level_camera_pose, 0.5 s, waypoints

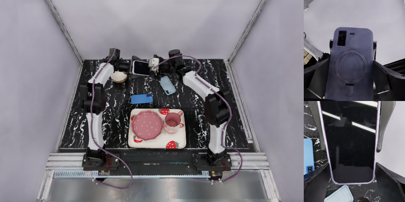R -17 745 641, -90 32 30, 9 -53 84, 76. L -53 738 639, 96 26 5, 10 -53 84, 76. Camera 976, -1 87 50, 100 1 0
R496686410410532530509447584076 L487685410596526505510447584076

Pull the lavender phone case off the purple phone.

R496686410410532530509447584088 L487685410597526505510448585035
